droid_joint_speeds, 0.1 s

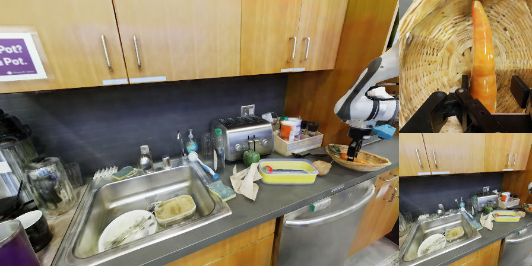R joints -11 13 -26 -135 10 146 -63, 395 -316 46, -1 0 -100, -30 96 1, 56. Camera -17 600 485, 89 -30 -34, -34 -94 -6

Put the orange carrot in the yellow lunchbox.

[-0.06, -0.01, 0.05, -0.01, -0.02, 0.01, 0.00, 0.36]
